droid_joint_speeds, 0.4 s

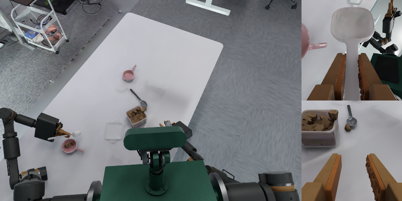R joints 133 -95 25 118 -25 -79 -145, 387 -71 96, 77 42 -48, 47 -88 -1, 21. L joints -138 -63 81 -88 -104 122 -41, 359 421 98, -29 -90 -33, 35 -42 84, 9. Camera -38 21 1094, 50 -3 -87, -6 -100 0

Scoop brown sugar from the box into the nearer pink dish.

[0.00, 0.00, 0.00, 0.00, 0.00, 0.00, 0.00, 0.71, -0.23, -0.42, 0.29, -0.35, 0.69, -0.38, 0.88, 1.00]
